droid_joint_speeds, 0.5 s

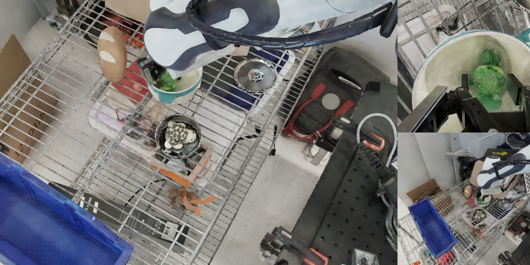R joints -6 59 3 -81 9 141 9, 724 -21 22, 5 16 -99, 36 92 16, 52. Camera 378 373 866, 23 -35 -91, -83 -55 0

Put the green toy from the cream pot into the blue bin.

[0.00, 0.00, 0.00, 0.00, 0.00, 0.00, 0.00, 0.41]
